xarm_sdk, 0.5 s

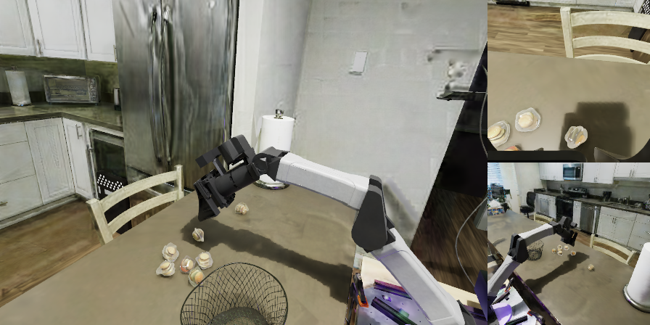R 618 24 109, 77 12 -63, 15 -99 -1, 60. Camera 254 533 499, 43 -83 -35, -88 -48 7
arm.set_servo_cartesian([617.7, 23.6, 108.8, -179.3, -50.7, 7.9])
arm.set_gripper_position(687)

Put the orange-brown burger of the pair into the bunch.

arm.set_servo_cartesian([614.5, 10.9, 77.6, -178.9, -46.2, 5.7])
arm.set_gripper_position(702)
